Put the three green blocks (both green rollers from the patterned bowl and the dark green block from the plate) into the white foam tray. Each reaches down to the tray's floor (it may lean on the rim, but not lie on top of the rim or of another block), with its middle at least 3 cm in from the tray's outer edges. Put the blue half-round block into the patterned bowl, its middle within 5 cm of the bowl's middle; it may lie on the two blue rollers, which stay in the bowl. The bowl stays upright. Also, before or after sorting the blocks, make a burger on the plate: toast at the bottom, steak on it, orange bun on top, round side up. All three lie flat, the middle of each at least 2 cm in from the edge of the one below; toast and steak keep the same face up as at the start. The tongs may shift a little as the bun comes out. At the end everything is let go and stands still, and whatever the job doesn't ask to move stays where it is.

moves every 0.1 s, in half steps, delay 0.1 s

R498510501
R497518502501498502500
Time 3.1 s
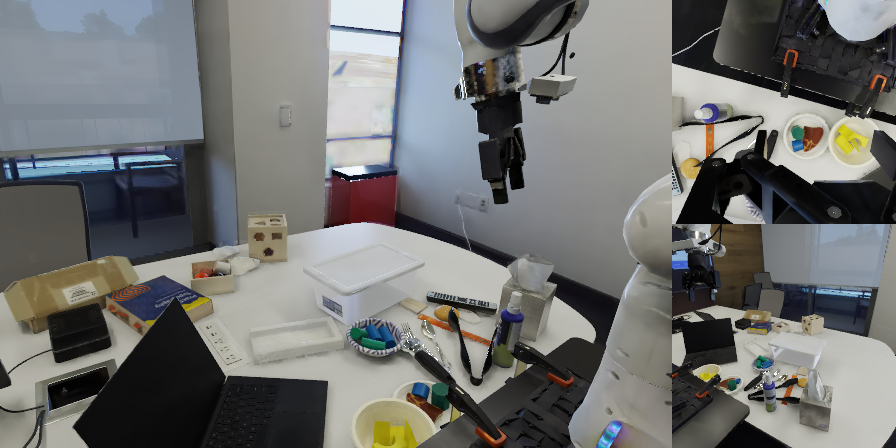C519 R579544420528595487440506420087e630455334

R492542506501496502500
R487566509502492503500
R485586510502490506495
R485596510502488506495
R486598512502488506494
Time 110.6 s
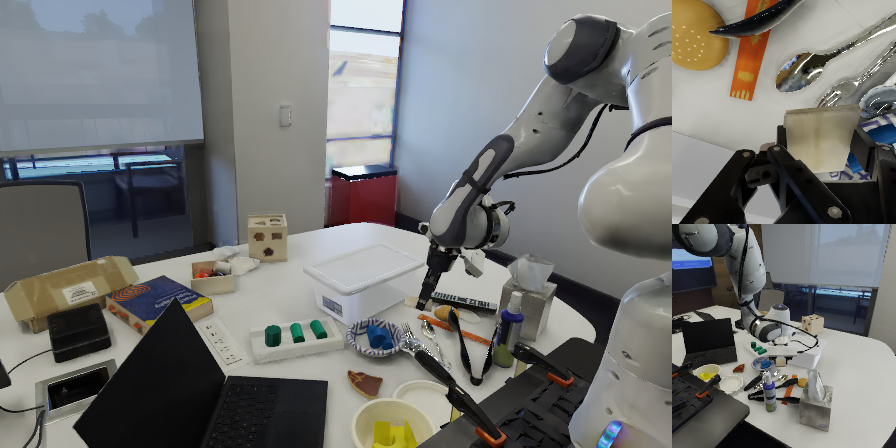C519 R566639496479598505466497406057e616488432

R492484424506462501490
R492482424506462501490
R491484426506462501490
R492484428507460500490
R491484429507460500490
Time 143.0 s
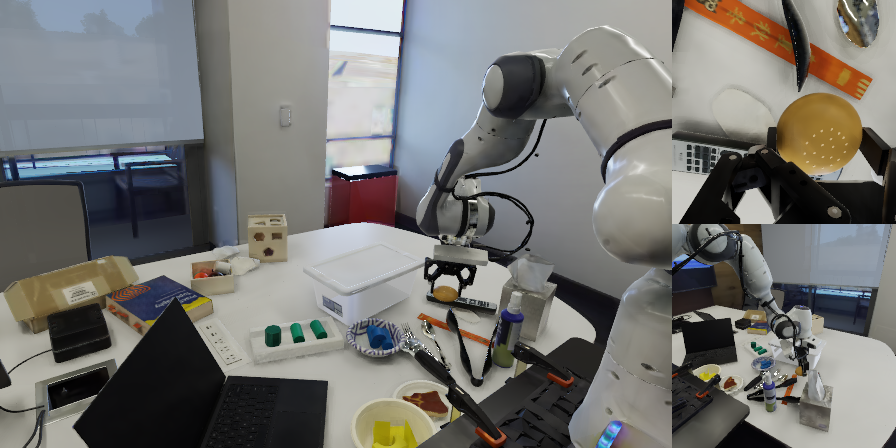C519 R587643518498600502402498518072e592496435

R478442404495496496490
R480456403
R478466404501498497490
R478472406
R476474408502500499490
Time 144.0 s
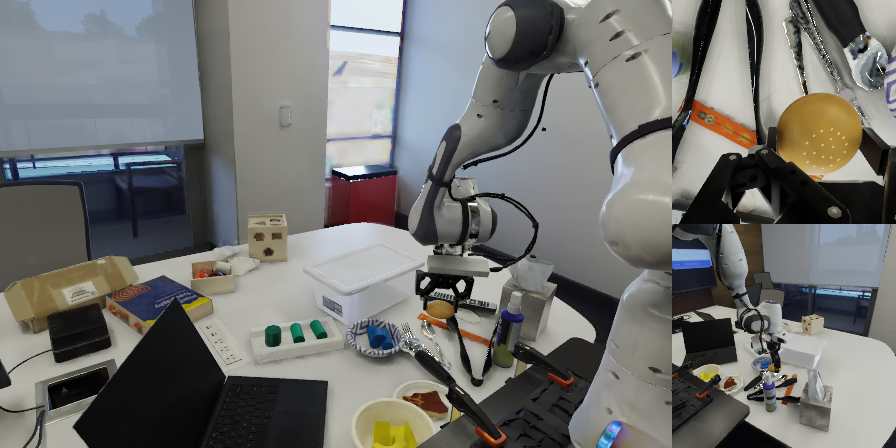C519 R575638485499600499401499510072e586479423

R473472414501502502490
R474474416501502502490
R474474416501502502490
R477474416503502501490
R474474416
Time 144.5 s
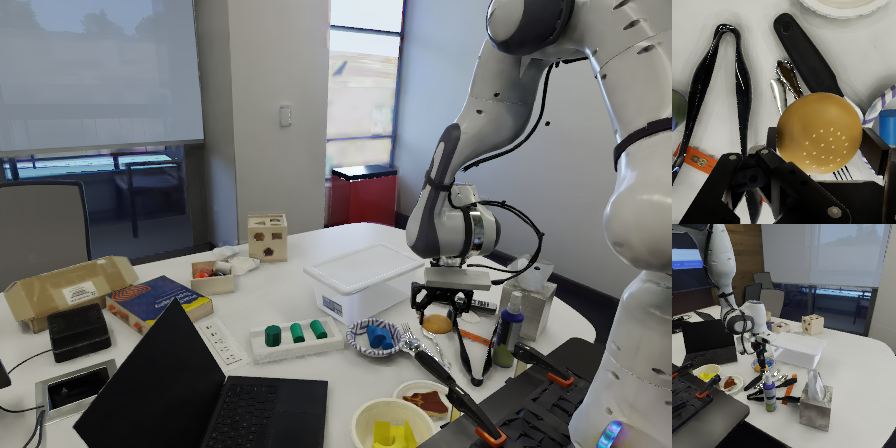C519 R569638468499600499400499508072e583474418

R474474416503502501490
R474476416
R475476418503502501490
R477478419503502501490
R477484419501500502490
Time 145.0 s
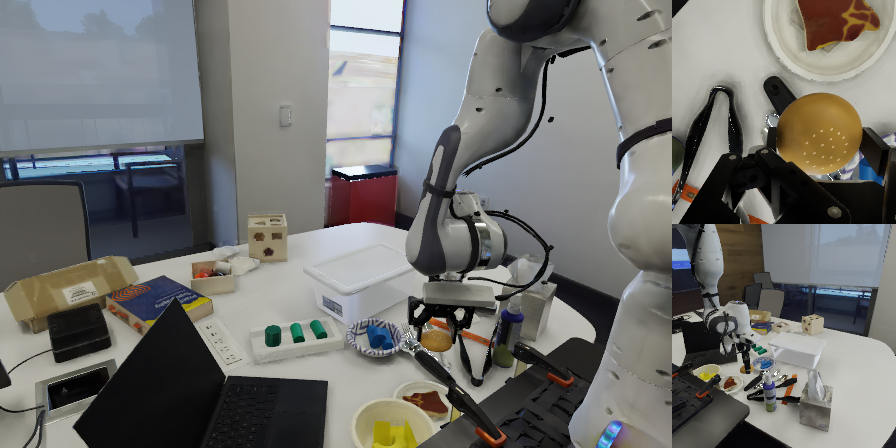C519 R565637451499600499400499505072e580471413

R477488419
R479498423
R478508425503502501490
R481524436
R481536447
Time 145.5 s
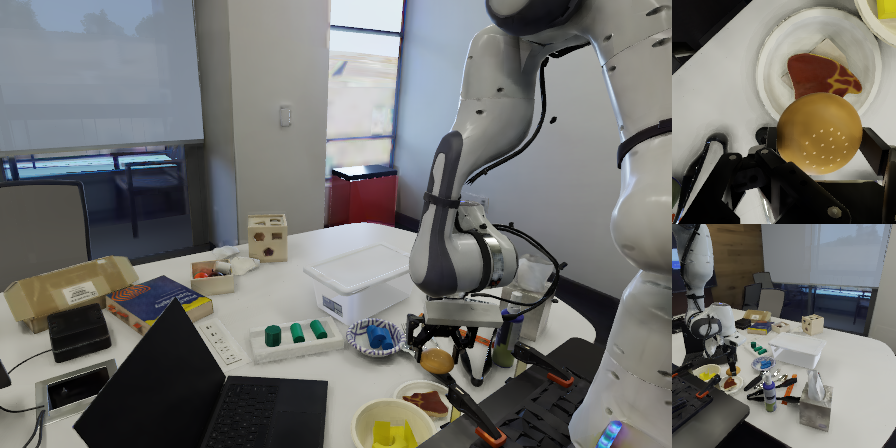C519 R561638434499600499400499502072e577471411

R484542465501504502490
R489546483
R489544498
R487540506501504502490
R485536513
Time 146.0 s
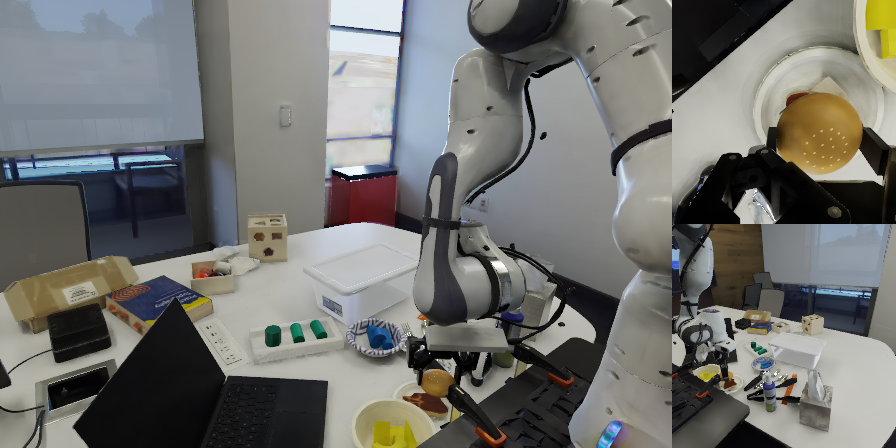C519 R561644425500600499400500501072e573477414

R483534514
R484530516
R482528517
R482526517
R484526518
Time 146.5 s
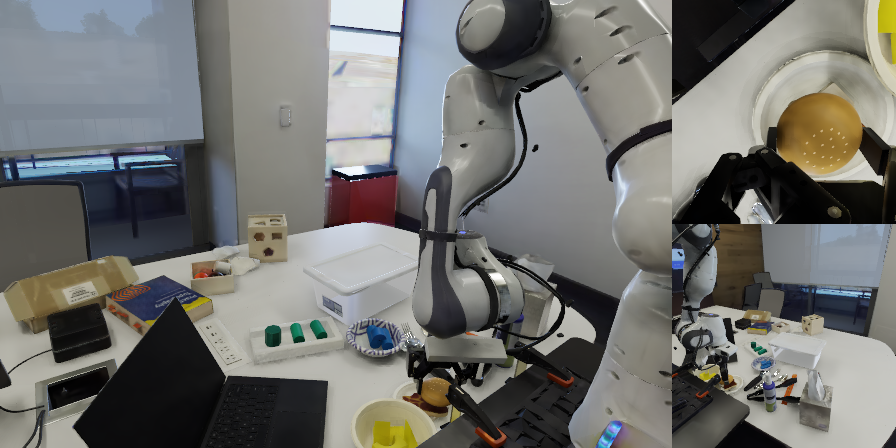C519 R561649425500600500400500501072e571482418

R484520518
R485516517
R485512517
R485508517
R485506517
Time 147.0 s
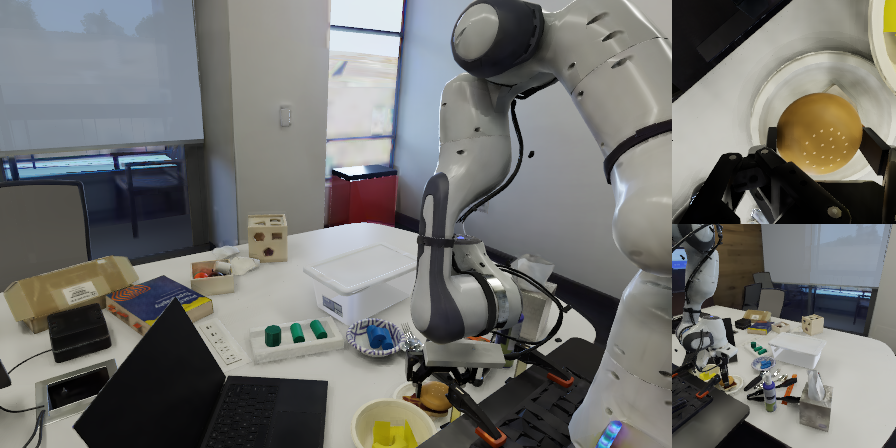C519 R561651425500600500400500501072e570484419

R485506517
R487506513
R491506508
R497504502
hold
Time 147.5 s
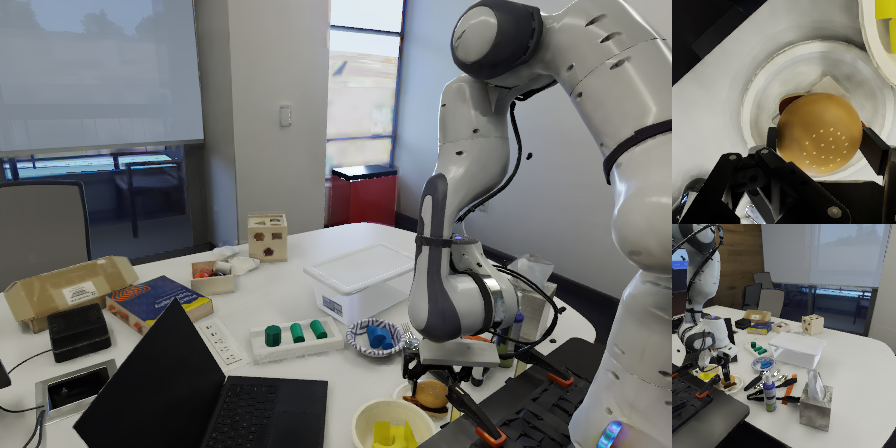C519 R559652427498600500400498502072e570485420

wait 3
R502500499
R502504499
R503510501
R501516502
R502516503
R501516504
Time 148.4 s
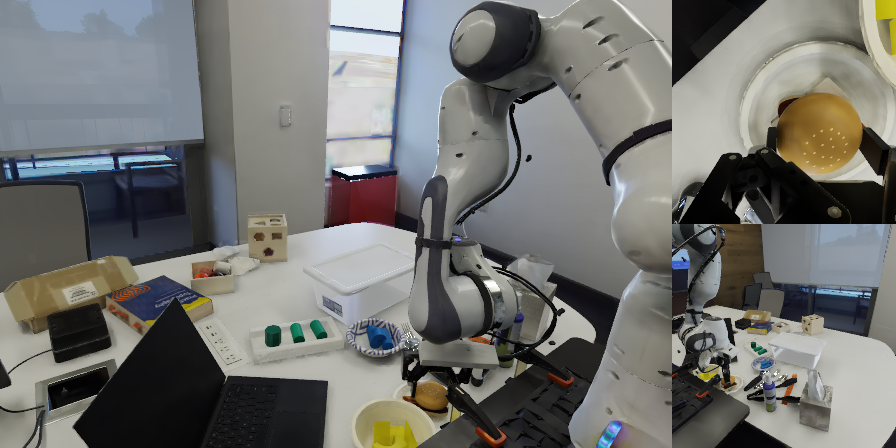C519 R559653427498600500400498503072e570486420

R501516504
R501516504
R502514503
R503510505
R503506505
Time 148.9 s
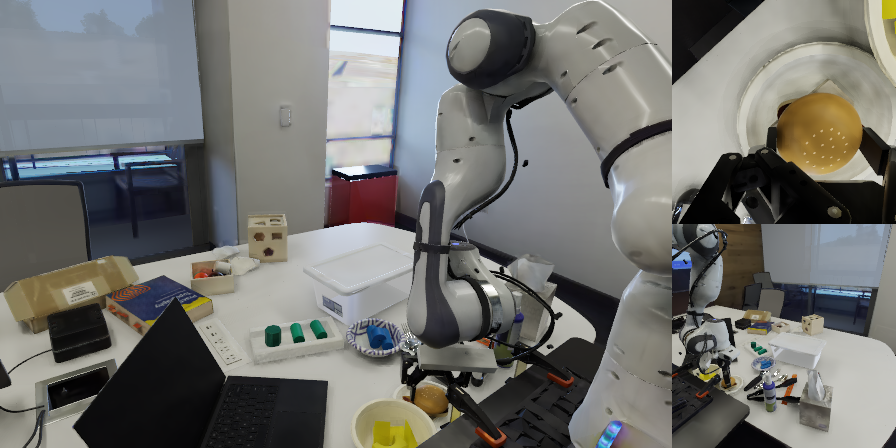C519 R559655427498600499400499503072e569488422

R502504506
R502502506
R502502506
R502502506
R501502504
hold
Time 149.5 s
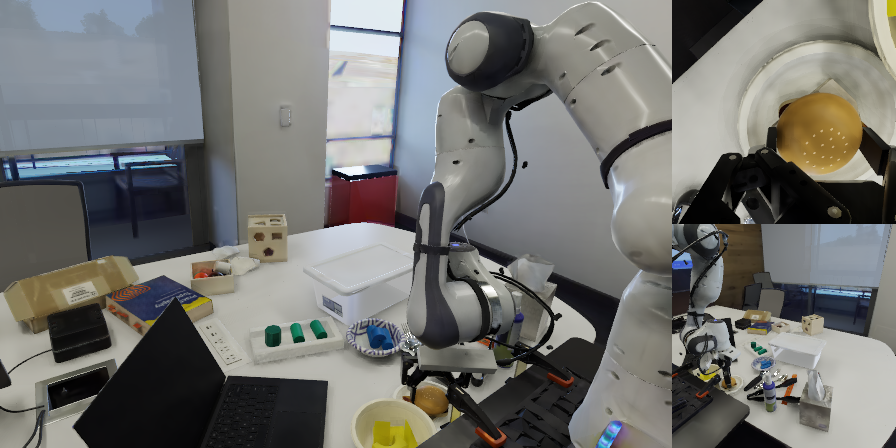C519 R559656427499600499400499503072e569489422

hold
hold
R500500500500500500516
R500498500500500500516
R500498500500500500516
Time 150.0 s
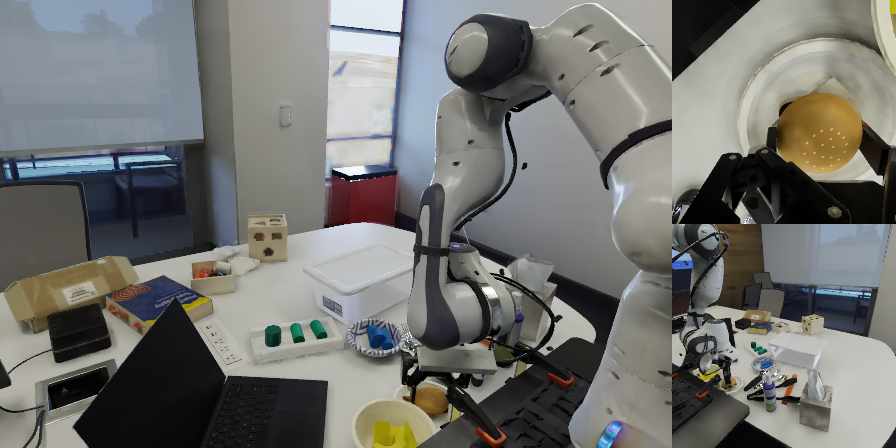C519 R559656427498600500400498503074e569489422

R500498500500500500510
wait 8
R500490500
R500482500
R500458500
R501434497
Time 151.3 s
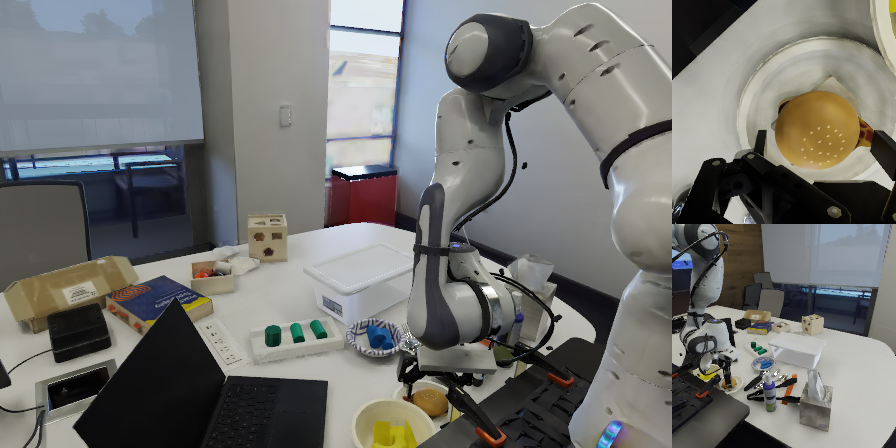C519 R559655428498600500400498503087e570488422

R503412493
R505396487
R506386484
R506382484
R506386481
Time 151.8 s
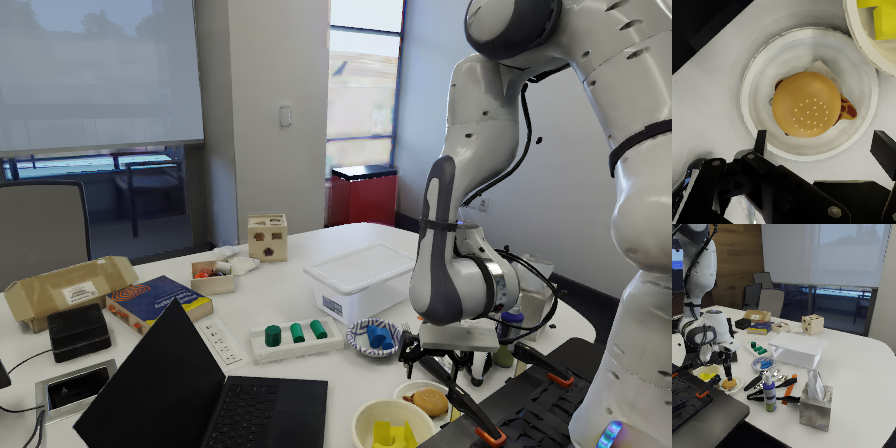C519 R558643430497600501400497502087e573477414

R506390481
R508410480
R506430481
R506454481
R506472481
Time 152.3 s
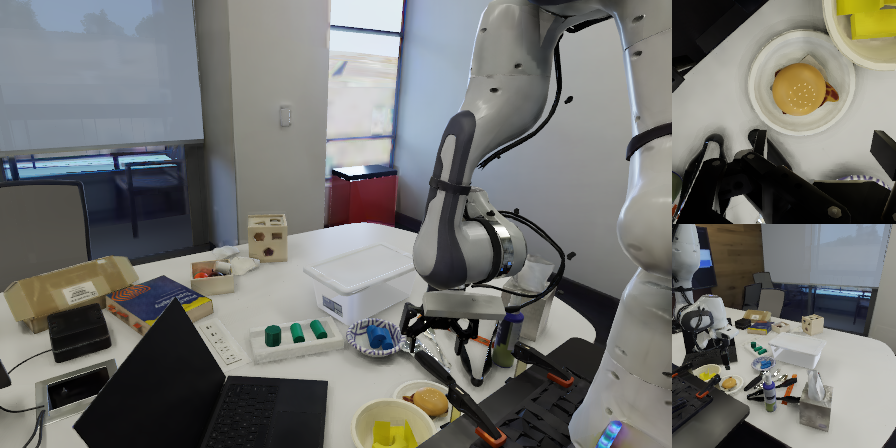C519 R558628430498600501400498501087e579462400

R506484484
R504490485
R503492486
R501492487
R500492490
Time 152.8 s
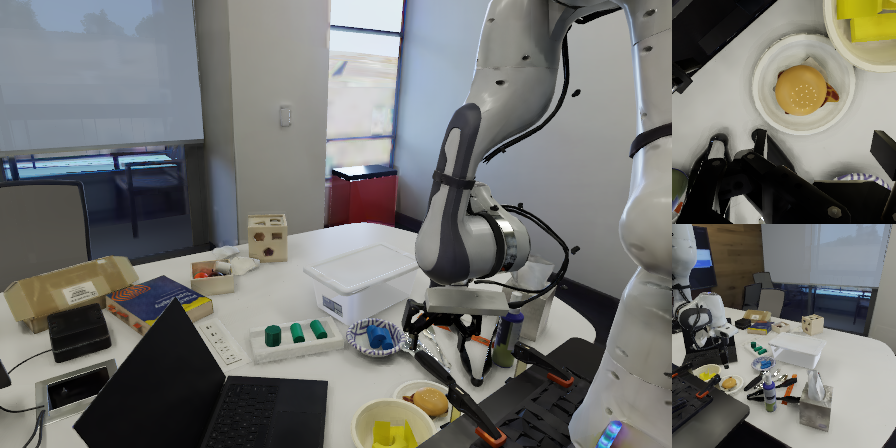C519 R559627428498600500400498502087e580460397

R500494493
R501496497
hold
hold
hold
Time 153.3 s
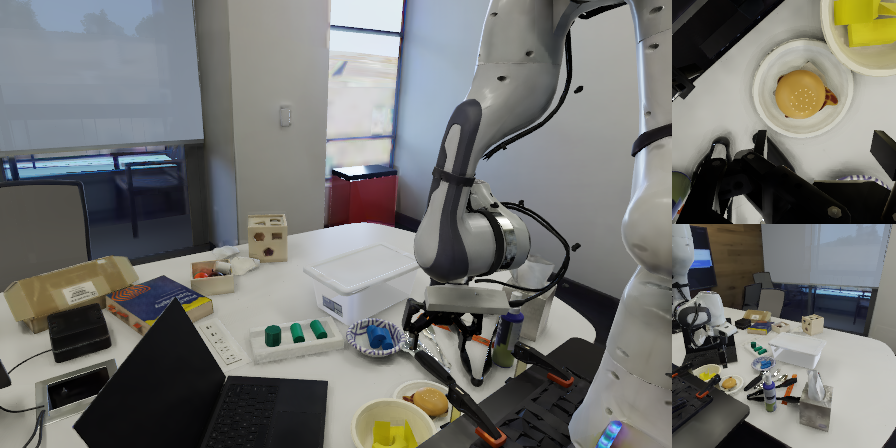C519 R559625427498600500400498503087e580459395

hold
hold
hold
hold
hold
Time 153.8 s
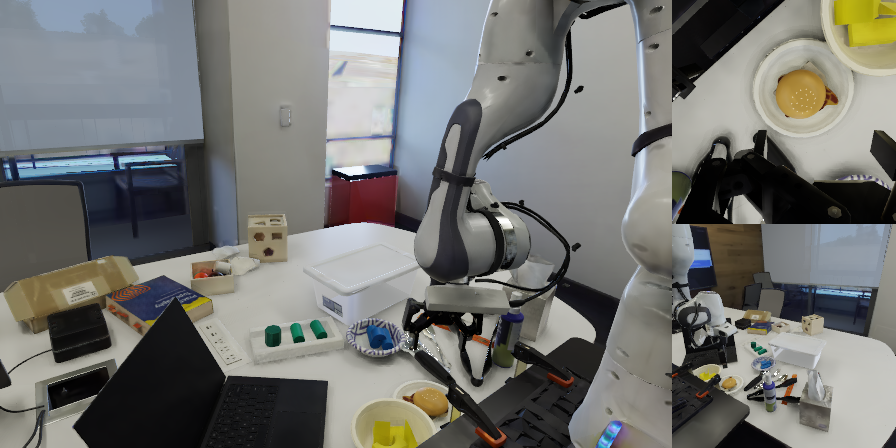C519 R559625427498600500400498503087e581459395

hold
hold
hold
hold
hold
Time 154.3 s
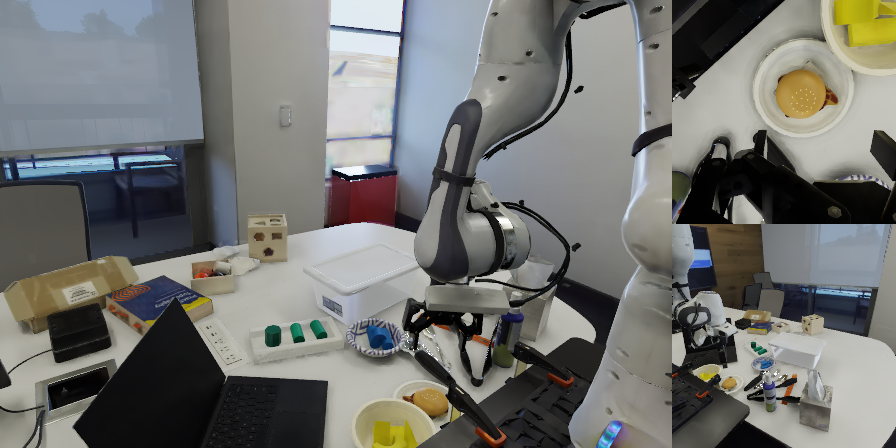C519 R559625427498600500400498503087e581459395

hold
hold
hold
hold
hold
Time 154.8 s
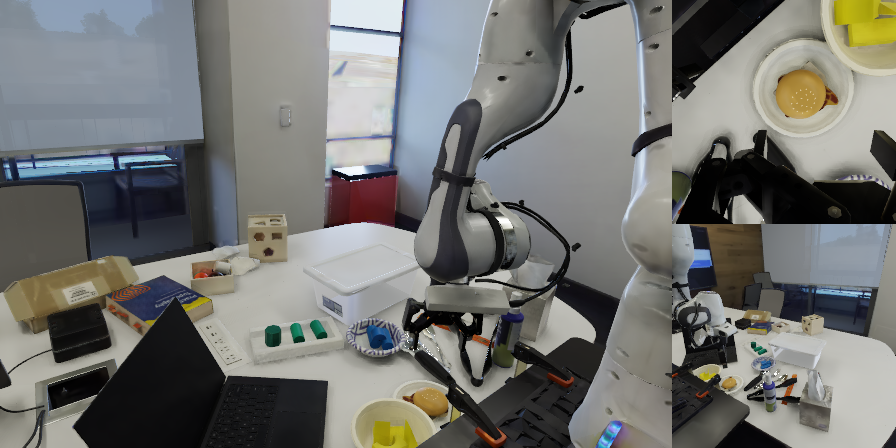C519 R559625427498600500400498503087e581459395

done
